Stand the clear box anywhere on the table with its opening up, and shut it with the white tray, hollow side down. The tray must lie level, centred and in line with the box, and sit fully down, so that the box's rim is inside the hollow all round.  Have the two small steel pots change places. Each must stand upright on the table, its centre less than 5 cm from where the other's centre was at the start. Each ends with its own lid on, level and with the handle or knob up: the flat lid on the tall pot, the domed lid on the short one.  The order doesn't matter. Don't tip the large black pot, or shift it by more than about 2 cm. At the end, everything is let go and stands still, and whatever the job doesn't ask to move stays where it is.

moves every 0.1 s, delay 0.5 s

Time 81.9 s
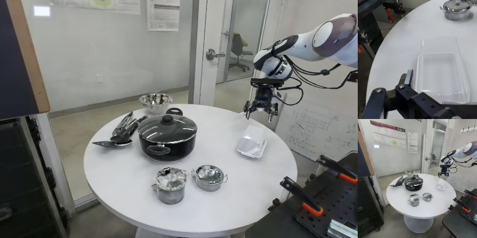C526 R591602450462547421414512549082e625514401

R499512493
R501515497
R502512500
R503511500501500502500
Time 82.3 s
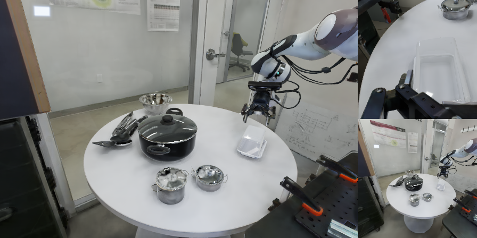C526 R587605447462548421414512549082e626510402

R505511500501500503500
R506510499502500504500
R506510498502500504500
R503511499503500506500
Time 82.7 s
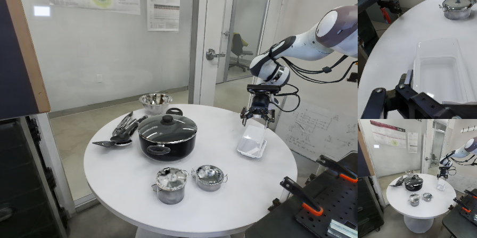C526 R586607444462547421414513549082e626508402

R501511500504500508500
R499510501505499509500
R497510501505500509500
R496509502505500509500
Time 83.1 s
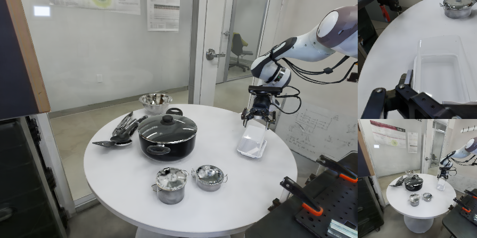C526 R587609444461547421414510549082e627508402

R497507501503500507500
R498505501502500504500
R498503501
R498503502
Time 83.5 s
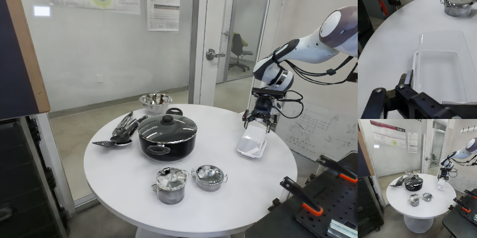C526 R588612444457548423413502549082e629508401

R498502501
R499502501
R499502501
R499502501
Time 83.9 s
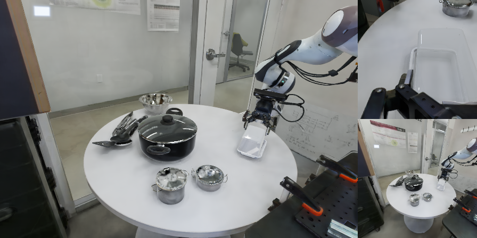C526 R588613444455547425413496550082e630508401

R499502501
R499502501
R499502501
R499502501
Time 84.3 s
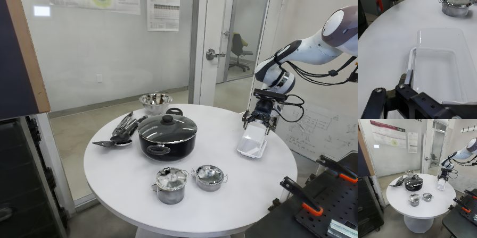C526 R587613444454547425413495550082e630508401

R500502501500500500460
R500502501500500500460
R500501501500500500460
R500501501500500500460
R500501501500500500460
hold
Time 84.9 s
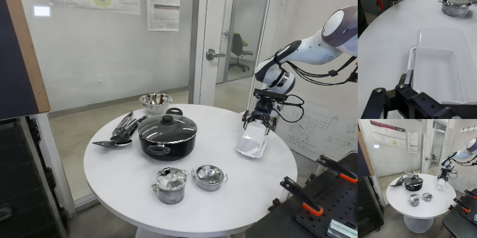C526 R587613444454547425413495550081e630508401

hold
hold
hold
R498488500
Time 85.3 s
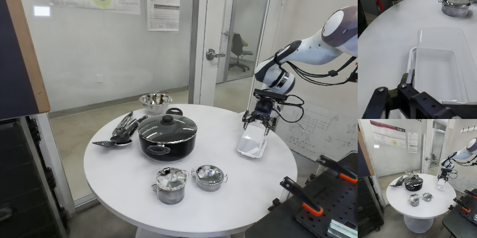C526 R587613444454547425413495550079e630508401

R497475499502500499490
R492468501507500495490
R488463502513501491490
R486460500517501487490
R485459495519501483490
R486460490519501481490
R487462487520501480490
R490465485520501480490
R493468485521501479490
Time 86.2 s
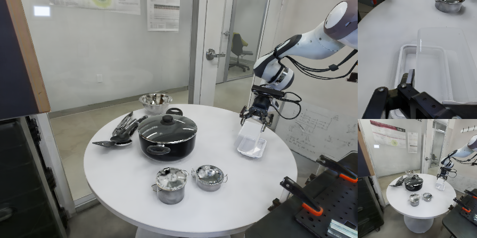C526 R583610449454555430414491550079e629501401

R497472485521501479490
R498475486522501479490
R499479487522501479490
R500481488522502479490
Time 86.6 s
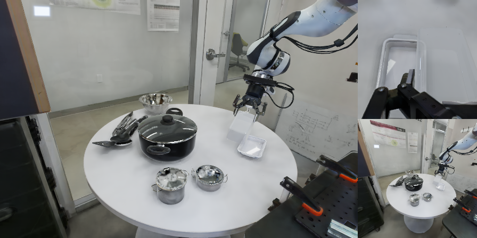C526 R575601454460574445414491551079e625481396

R499485490522502479490
R499487491522502480490
R498491493523502481490
R497494494523503482490
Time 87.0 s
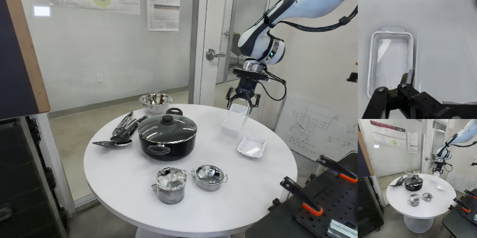C526 R568595456472589464414493551079e617465389

R496498495523503482490
R495500496523503483490
R494502497523502483490
R493503498523502484490
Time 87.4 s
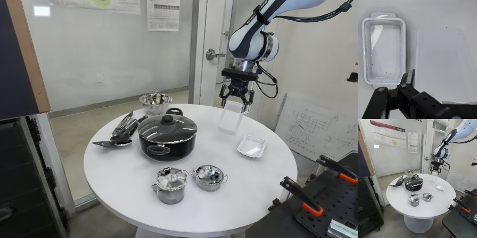C526 R563594458488598485414497551079e608457382

R491505500523502485490
R489508502523502486490
R489510503523502486490
R489511506522502487490
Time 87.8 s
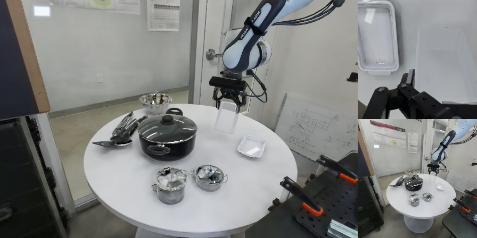C526 R558596460505600509415500552079e596456377

R493507507516502491490
R498508508511501494490
R504508508507501497490
R509507507505501498490
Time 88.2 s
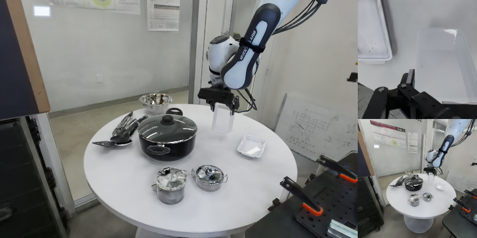C526 R553599461521593530415502553079e581458370

R509506505503500499490
R508506503
R506504501
R506504500
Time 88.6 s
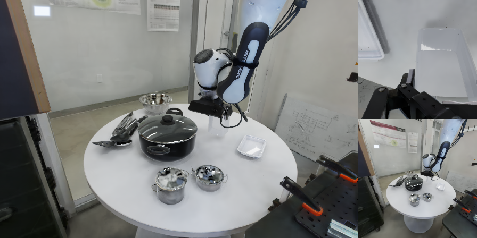C526 R549603461530585543416502555079e568465364

R506504499
R506504499
R506503499
R506503498
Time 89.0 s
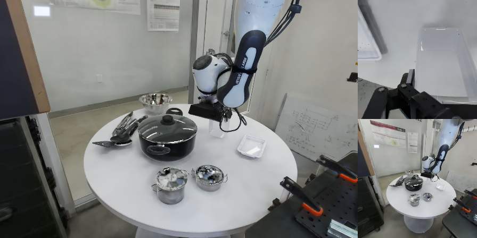C526 R550606463531584545417502555079e565468364

R507503497
R507503497
R507503497
R507502496
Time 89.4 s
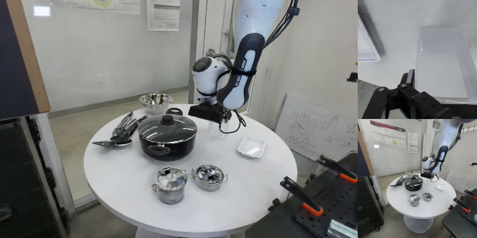C526 R549607463531583545416501555079e565470365

R506502495
R506502495
R506502495
R506502495
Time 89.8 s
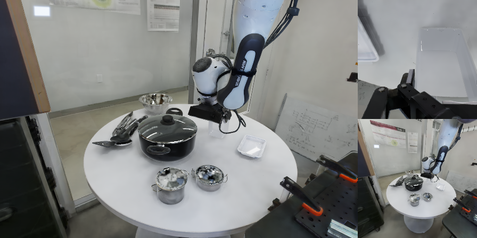C526 R549607464531583546416501555079e565470365

R502502497
R499501499
R499501499499501499514
hold
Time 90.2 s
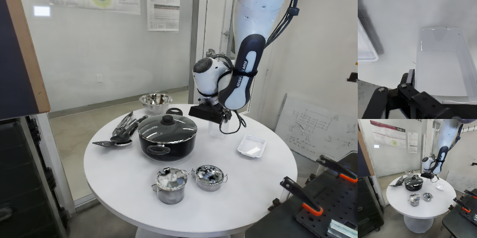C526 R550607464531583547416500555079e564470365

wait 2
R498498500
R498496500
R499495500
R500496499
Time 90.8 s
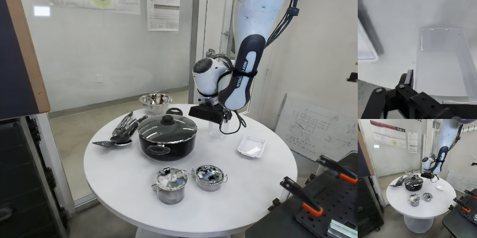C526 R550608464531583547416500555082e564470365

R501497498
R501497498
R500496495
R498494493
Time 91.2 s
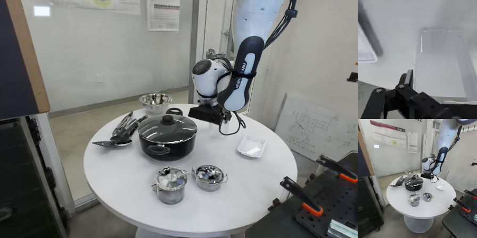C526 R549609464531583547416501555082e564471365

R496493490
R495493487
R495492485
R495491483
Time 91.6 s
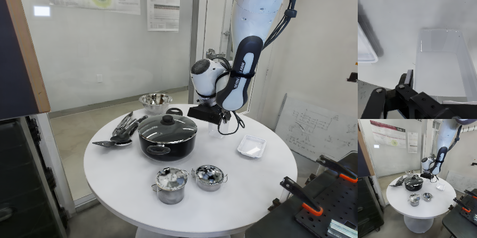C526 R549608464532583546417501556082e564471365

R494485478
R493479475499500501500
R497465478494500504500
R502454483489501507500
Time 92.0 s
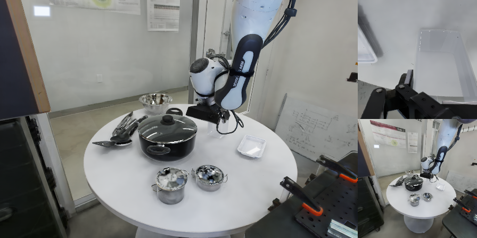C526 R547607463532583546417501556082e564470364

R510443491483501511500
R516437498480500514500
R522443503478499516460
R524453504478499516460
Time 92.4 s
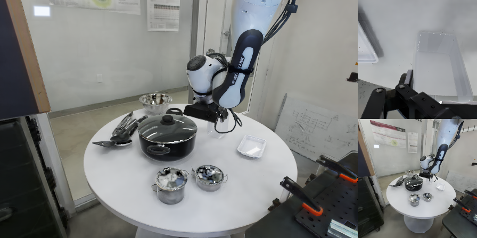C526 R544604460531583546416501555082e565467363

R524471504478499516460
R522487505479499515467
R520498509479499515476
R519504513479499515484
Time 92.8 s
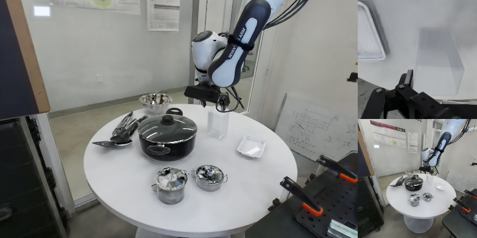C526 R544590459523592532418501557081e577456364

R518506518479499515493
R518509522479500515500
R517512524479501515500
R517514526479501515500
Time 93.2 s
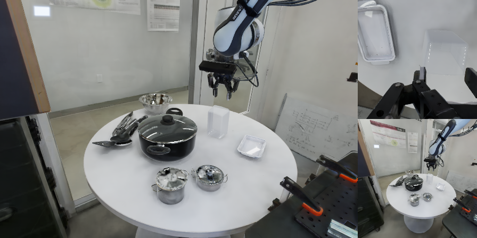C526 R552579461506599509418500558048e593449368

R516523526479501515500
R515532526479501515500
R513545524480501514500
R510555522481502513500
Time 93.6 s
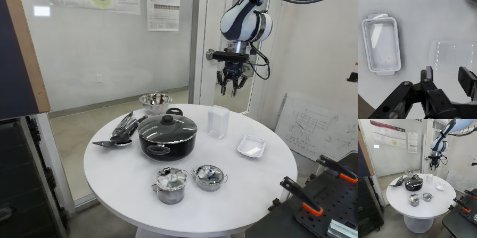C526 R558576463491599487418500558037e602452375

R507557519484502510500
R505554517487502508500
R503548515490501505500
R502540514493501504500
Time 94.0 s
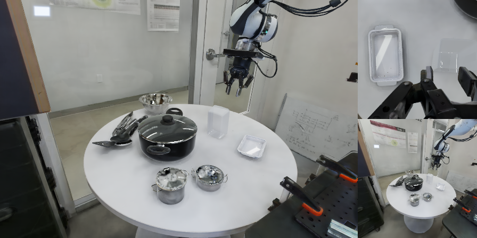C526 R564578467475591466418499558037e608463386

R502534512494501502500
R503530510495502501500
R504528509496502500500
R504527507496502500500
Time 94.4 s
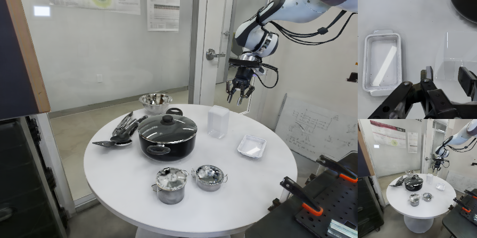C526 R567590470464580452419499558037e613482397

R504526506497502500500
R504526505497502499500
R504527505497502499500
R503524504497502498500
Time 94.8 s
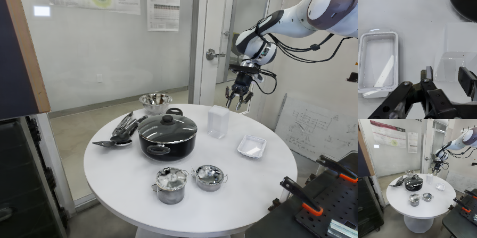C526 R567596472461575447419498558037e614496400

R502522503498502497500
R502520503499503497500e497524499
R502517502499503496500
R502516501499503496500
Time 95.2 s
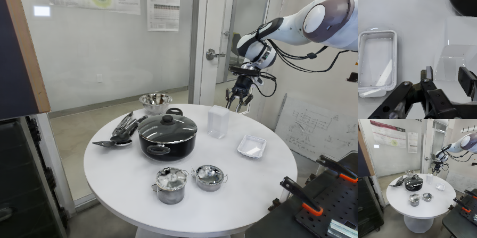C526 R567598473458572444418498558037e614504401

R502515500499502496500
R502514499499502496500
R501512499499502496500
R501507500500501496500
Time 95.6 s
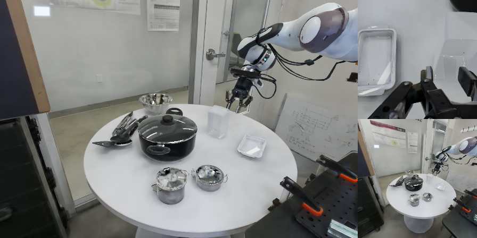C526 R568600474457571444418497558037e614510402

R501503501500500497500
hold
hold
R502500499
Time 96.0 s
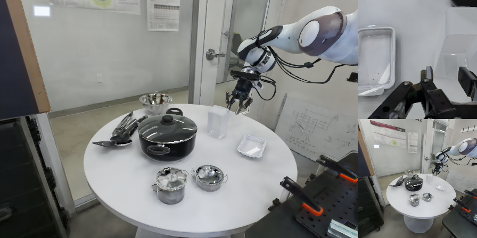C526 R568603473457570444419498559037e614513401

R503500498
R502500498
R502500498
hold
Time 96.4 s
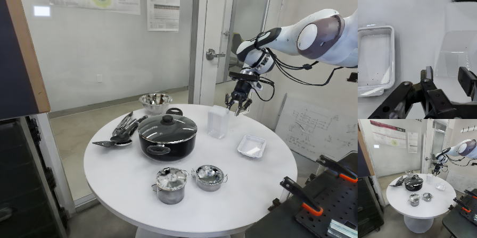C526 R567604474458571444420500560037e613514401

hold
hold
R494510491500502500500
R488517484500504500500
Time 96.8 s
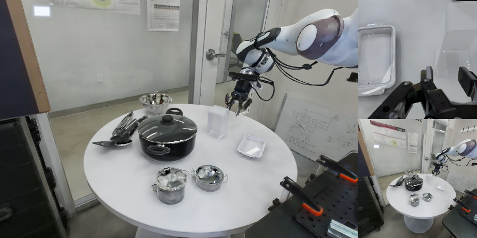C526 R568604474459572444420501560037e613514401

R485521479501505500500
R482516477500505501500
R483508477500505502500
R485503480500504502500
R487500482501504502500
R488499485501504502500
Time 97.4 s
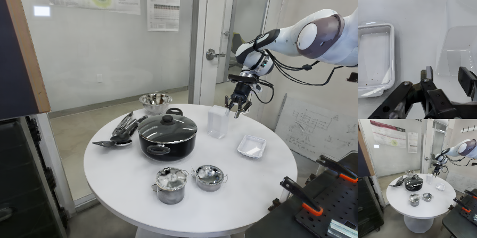C526 R567609472458572445421501561037e613513401

R490496488501503502500
R491496489
R491497490
R490498491
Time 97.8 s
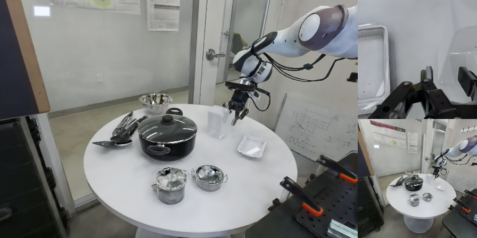C526 R563615468457572446423502564037e613508401

R489499491
R490498492
R491497494
R492495495
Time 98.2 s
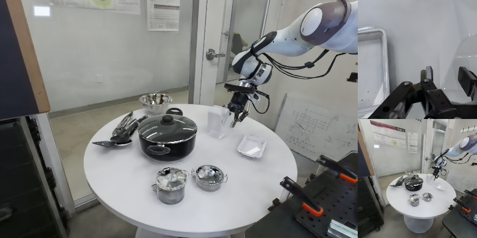C526 R562616465456572446424503565037e613505401

R493493496502501502500
R493493497502501502500
R493493497502501502463
R495494494501500502463
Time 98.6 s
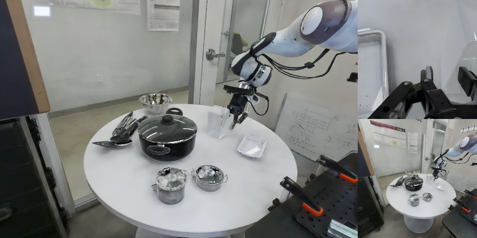C526 R561618464456572446425503566037e612504401

R497498491500500502467
R499502490499500501476
R500504492498500500484
R501504495499500500493
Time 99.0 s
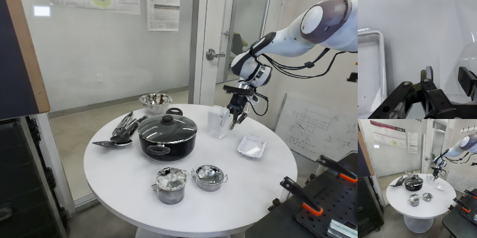C526 R560617464455572448425502566035e612503401

R501503499
R502503500
R502503501
R502503501
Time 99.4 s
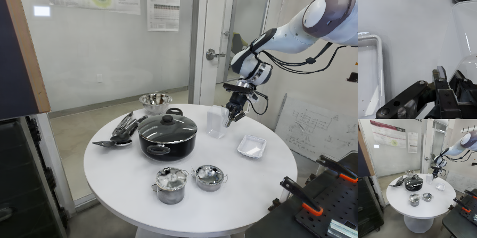C526 R559615463454572448425500566005e612500401

R502503501
R502503501
R501503501
R501503501
